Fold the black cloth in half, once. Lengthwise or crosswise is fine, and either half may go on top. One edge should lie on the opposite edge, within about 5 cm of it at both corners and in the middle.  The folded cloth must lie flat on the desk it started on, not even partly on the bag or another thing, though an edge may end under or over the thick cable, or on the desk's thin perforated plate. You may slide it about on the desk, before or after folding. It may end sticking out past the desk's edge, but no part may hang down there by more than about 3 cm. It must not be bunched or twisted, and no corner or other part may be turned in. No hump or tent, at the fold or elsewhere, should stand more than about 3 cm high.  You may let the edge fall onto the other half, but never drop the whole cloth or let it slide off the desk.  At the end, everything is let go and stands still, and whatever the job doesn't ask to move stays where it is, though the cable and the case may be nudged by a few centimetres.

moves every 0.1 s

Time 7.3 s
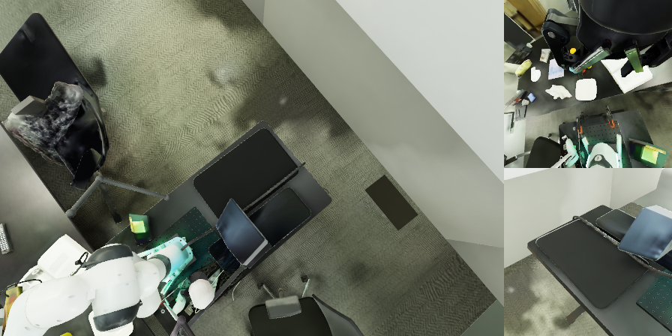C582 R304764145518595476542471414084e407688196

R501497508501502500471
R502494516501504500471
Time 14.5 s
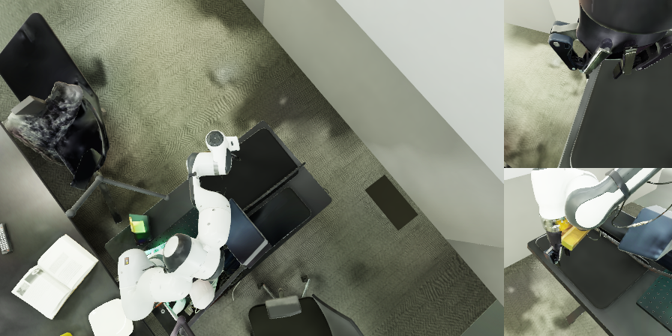C582 R465843315501600499420501561056e453726207

R517549519501536501500
R512543515501525501500
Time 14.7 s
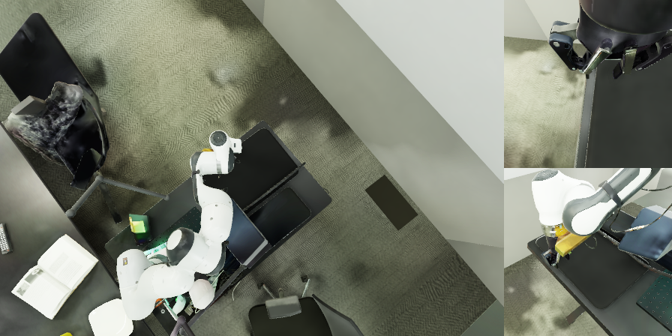C582 R467850316500600499432501573056e454730211

R507537511501514501500
R505529508501507501500
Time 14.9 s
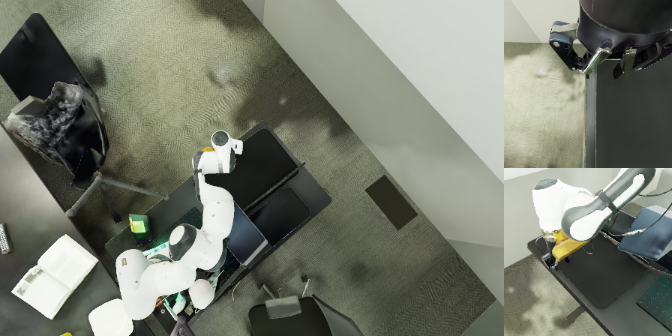C582 R467855317500600499437501578056e454733213

R504524506501503500500
R504517506
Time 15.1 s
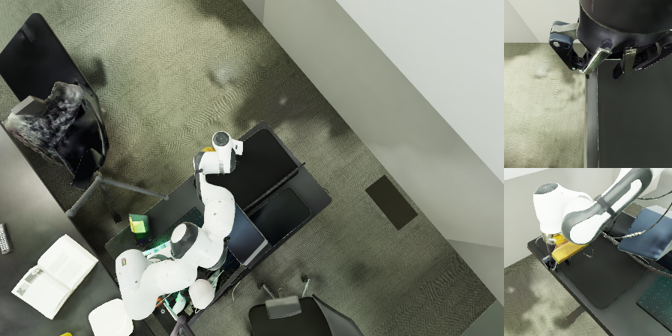C582 R468858318500600499438501579056e455735214

R503512505
R503507505501501500460
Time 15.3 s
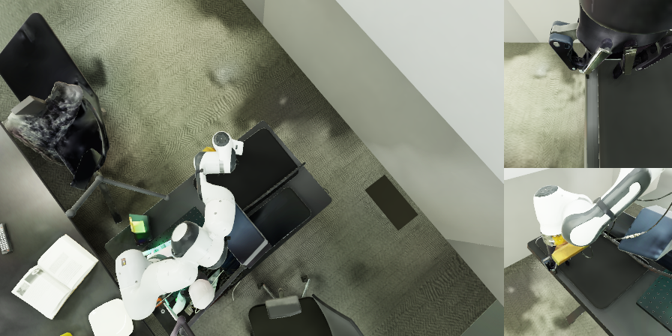C582 R468859318500600499438501579054e455736214

R503505504501501500460
R503504504501501500460
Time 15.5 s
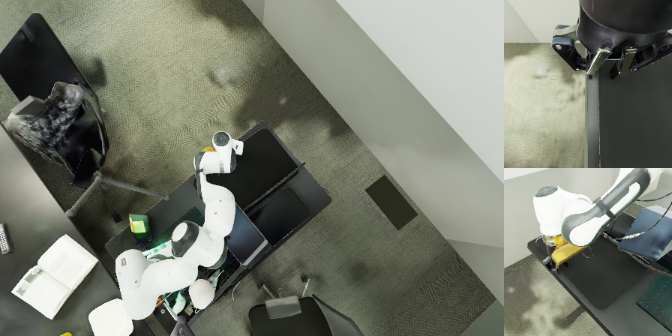C582 R468859318500600499438501579039e455736214

R503504503501501500460
R502505503501501500466
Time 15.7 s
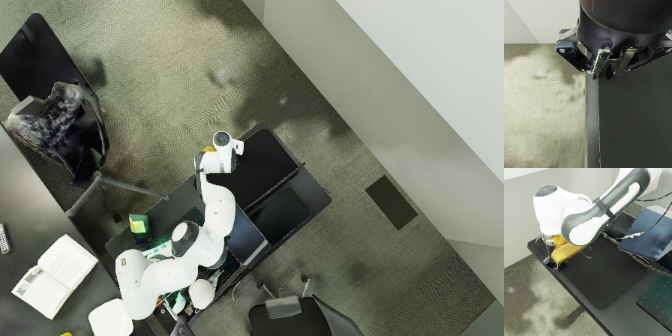C582 R468859319500600499439501579021e455737215

R500505502501500500475
R498505501500500500484
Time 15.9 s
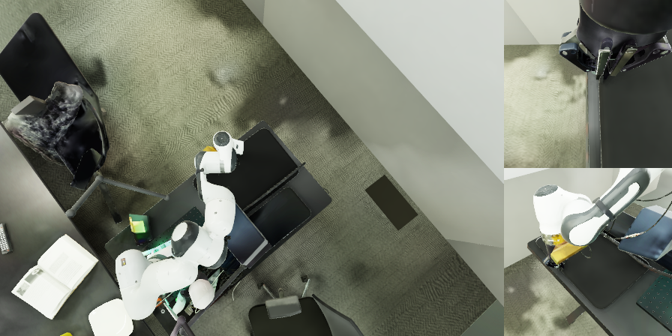C582 R469859319500600500439500579009e455737215

R499506499500500501491
R499505499500500501491
